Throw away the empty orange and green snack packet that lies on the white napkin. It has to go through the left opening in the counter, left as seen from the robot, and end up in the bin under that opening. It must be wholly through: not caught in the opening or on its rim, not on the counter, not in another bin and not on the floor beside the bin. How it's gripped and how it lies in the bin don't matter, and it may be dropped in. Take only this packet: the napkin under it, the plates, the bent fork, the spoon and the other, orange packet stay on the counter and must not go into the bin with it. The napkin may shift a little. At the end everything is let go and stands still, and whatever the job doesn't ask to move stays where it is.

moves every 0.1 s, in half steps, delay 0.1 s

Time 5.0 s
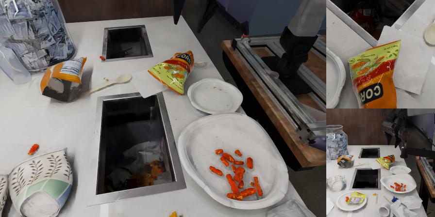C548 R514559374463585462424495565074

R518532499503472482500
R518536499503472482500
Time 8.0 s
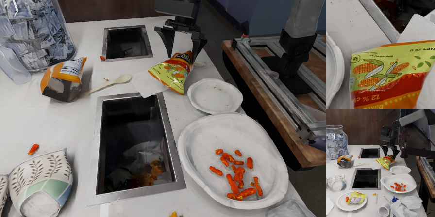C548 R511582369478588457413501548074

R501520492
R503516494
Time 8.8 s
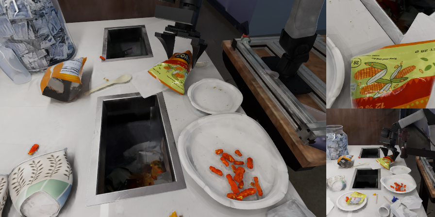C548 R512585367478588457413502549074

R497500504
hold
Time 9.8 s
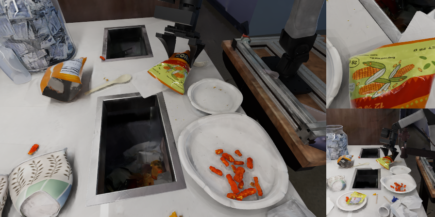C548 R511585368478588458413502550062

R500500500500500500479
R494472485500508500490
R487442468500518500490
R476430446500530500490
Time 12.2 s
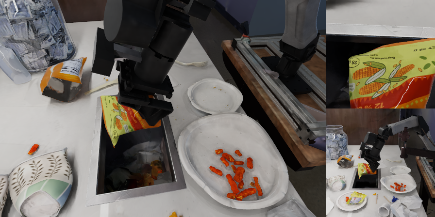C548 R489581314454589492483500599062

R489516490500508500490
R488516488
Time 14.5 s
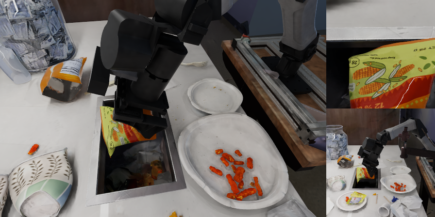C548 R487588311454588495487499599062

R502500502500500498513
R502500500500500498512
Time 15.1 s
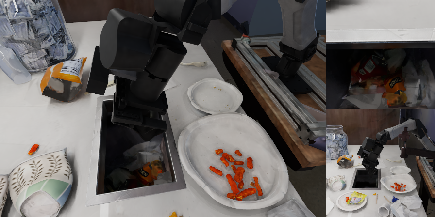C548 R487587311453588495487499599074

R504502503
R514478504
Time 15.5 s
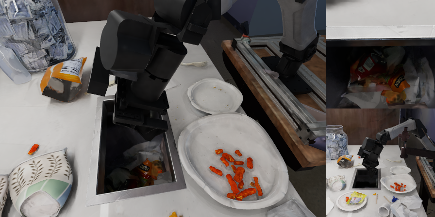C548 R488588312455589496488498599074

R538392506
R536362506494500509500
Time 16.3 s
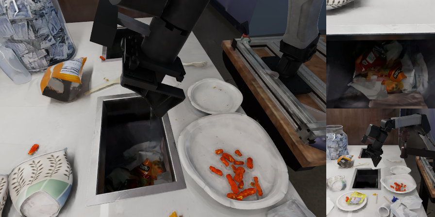C548 R494569313455589495488499599074

R506480503
R504480501
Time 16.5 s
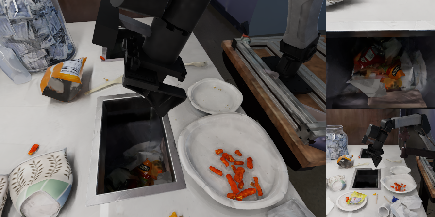C548 R495569313456590496487499599074

R502482500
R500490500
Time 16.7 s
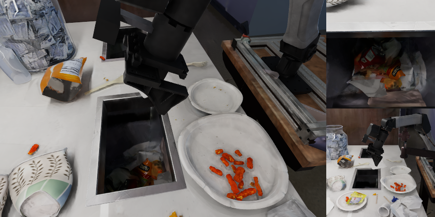C548 R495567313455589495487499599074

hold
R498508500
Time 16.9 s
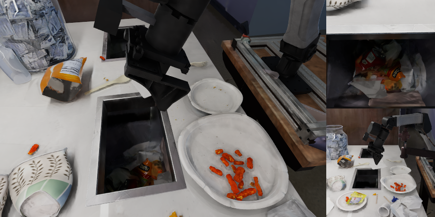C548 R495566313453588495487499599074

R498510500
R498508500
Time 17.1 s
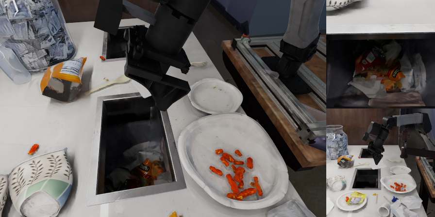C548 R496566313454588495487499599074

R498508500
R496506497
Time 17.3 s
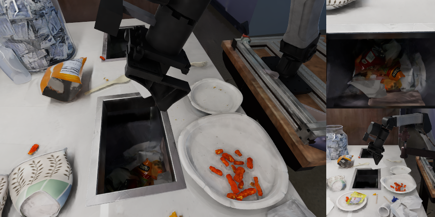C548 R496566314454589495487499599074

R496506499
R496504497
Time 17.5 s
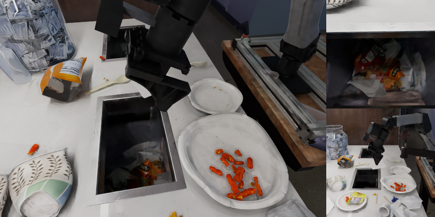C548 R496566313454588495487499599074

R496504497
R496504497
R496504497
R496504497
R498504500
R498504500
R498504500
R500504500
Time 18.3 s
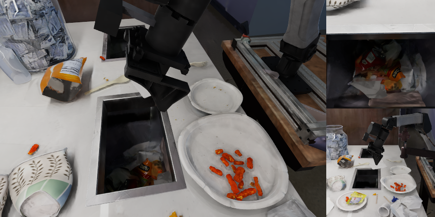C548 R495566313453588495487499599074

R500504500
R500504500
R500504500
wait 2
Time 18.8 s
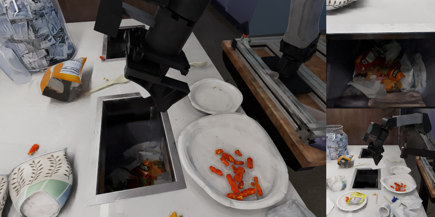C548 R495566313454589495487499599074

hold
hold
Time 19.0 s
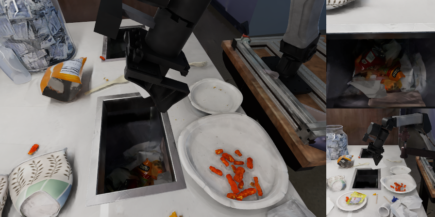C548 R495567313454589495487499599074

hold
hold
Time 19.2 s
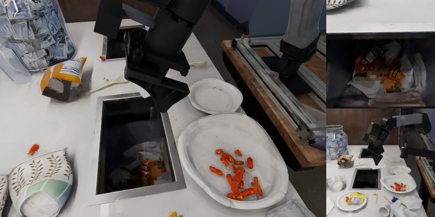C548 R495567313454589495487499599074

hold
hold
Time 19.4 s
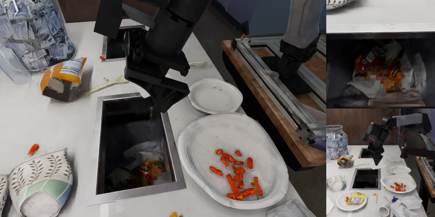C548 R495567313454589495487499599074

done
